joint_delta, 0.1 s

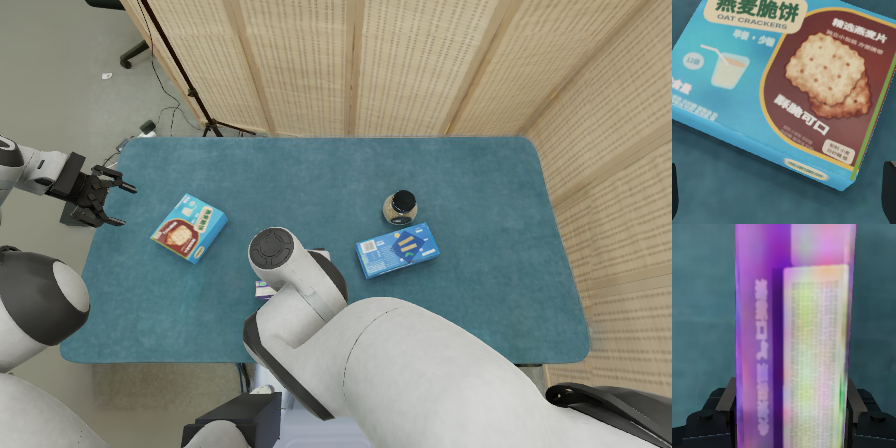R joints 28 12 12 -139 -5 150 84, 373 73 98, 0 0 -100, -100 -10 0, 36. L joints 19 42 21 -82 -38 93 100, 570 514 147, -6 -56 -83, -100 9 1, 85. Camera 239 -21 859, 37 0 -93, 0 -100 0

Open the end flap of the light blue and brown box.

R500500500500500500500464 L506524494529498486515499
